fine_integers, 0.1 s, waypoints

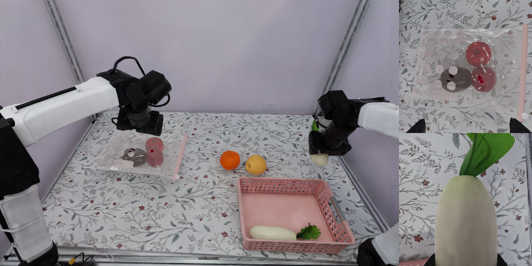R 346 -384 140, 35 -11 -93, -13 -99 6, 49. L 364 205 227, 52 19 -83, 1 -98 -22, 80. Camera -181 6 668, 76 2 -64, 2 -100 -1
34569,-38442,14050,29984,-1762,5590,4862,36367,20546,22669,-28162,734,-7953,8009

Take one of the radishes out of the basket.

38529,-39349,14153,29897,-1698,6231,4281,36404,20492,22601,-28137,832,-7908,8033
